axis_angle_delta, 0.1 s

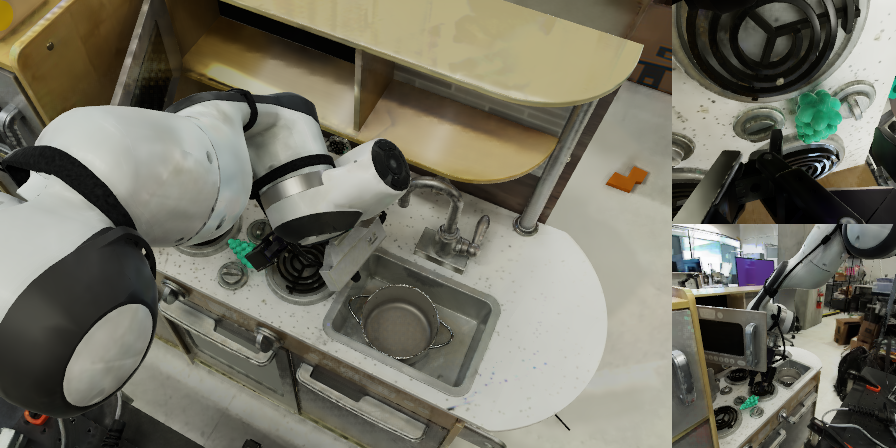R 650 66 64, -15 53 -84, -98 6 21, 65. Camera 282 -281 950, 45 26 -86, 50 -87 0

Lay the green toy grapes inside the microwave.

position: -0.1 1.1 -2.8; rotation: -0.54 -0.08 -0.84 1.9; gripper: 6.5
